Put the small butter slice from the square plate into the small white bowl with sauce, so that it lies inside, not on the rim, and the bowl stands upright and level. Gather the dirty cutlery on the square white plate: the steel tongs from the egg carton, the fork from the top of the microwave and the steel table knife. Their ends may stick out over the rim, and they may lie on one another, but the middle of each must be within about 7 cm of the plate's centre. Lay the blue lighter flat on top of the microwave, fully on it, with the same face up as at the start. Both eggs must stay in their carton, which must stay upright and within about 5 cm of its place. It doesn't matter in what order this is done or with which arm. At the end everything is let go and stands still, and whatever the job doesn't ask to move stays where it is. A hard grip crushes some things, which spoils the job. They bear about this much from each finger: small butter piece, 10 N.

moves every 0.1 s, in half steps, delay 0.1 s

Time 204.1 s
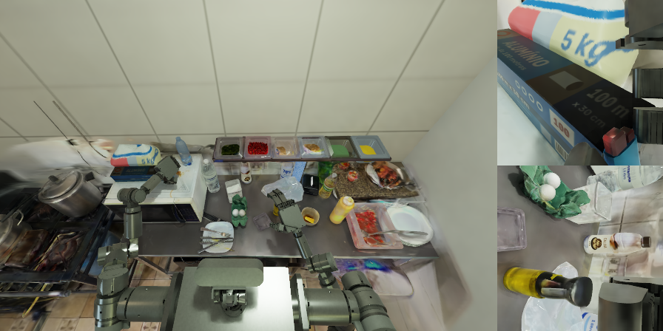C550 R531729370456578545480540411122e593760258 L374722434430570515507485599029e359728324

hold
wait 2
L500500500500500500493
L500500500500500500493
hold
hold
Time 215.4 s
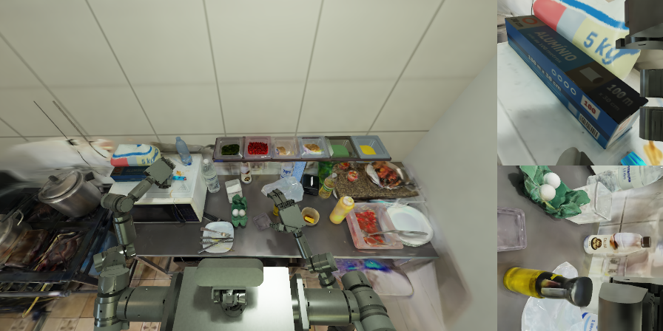C550 R531729370456578545480540411122e593760258 L379708417446583515503484599044e355729322

done
